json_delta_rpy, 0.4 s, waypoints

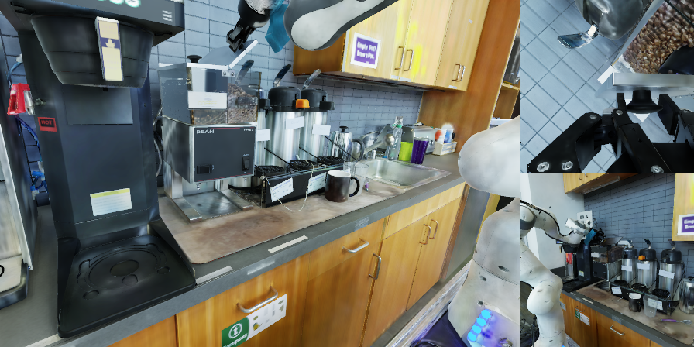R 609 192 490, 89 -26 -37, -7 74 -67, 36. Camera -27 610 350, 75 -60 -28, -62 -78 4

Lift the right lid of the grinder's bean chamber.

{"arm": {"position": {"x": 1.0, "y": 36.0, "z": 14.5}, "rotation": {"roll": -27.8, "pitch": 1.4, "yaw": -1.2}, "grip": 0.00}}
